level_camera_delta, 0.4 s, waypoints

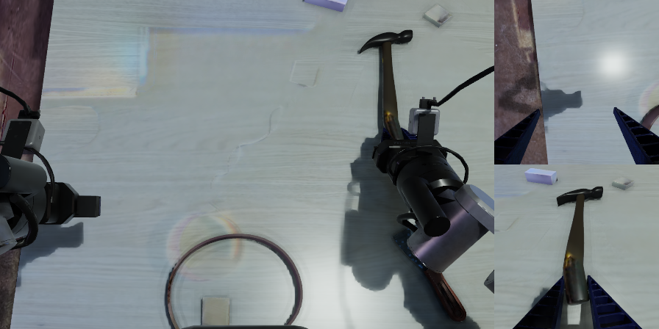R 326 826 357, -2 57 82, 100 -1 3, 32. L -248 724 179, 0 96 27, 100 0 0, 103. Camera 902, 5 94 33, 100 -6 0

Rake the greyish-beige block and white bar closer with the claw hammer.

R502499548500499500468 L500500500500500500501
